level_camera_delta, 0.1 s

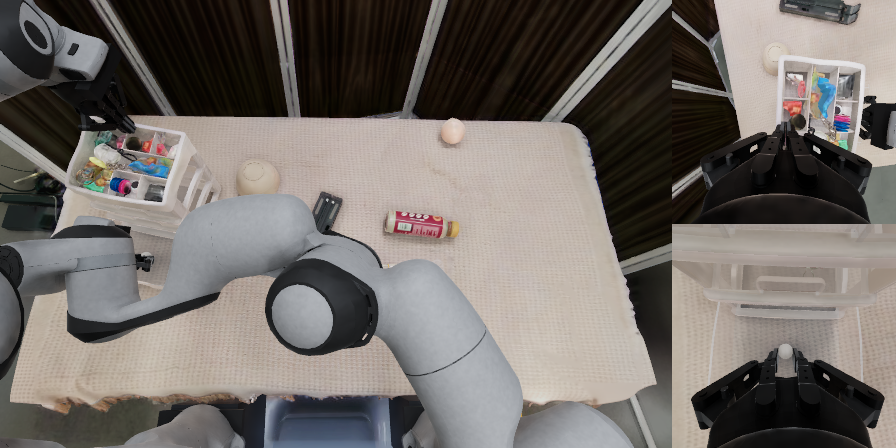R -450 808 229, 5 95 32, 99 0 -16, 22. L -414 588 440, 13 99 1, -17 3 -98, 1. Camera 843, 0 93 37, 100 0 0

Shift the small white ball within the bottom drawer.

R501497507503504500478 L502529491497502499499
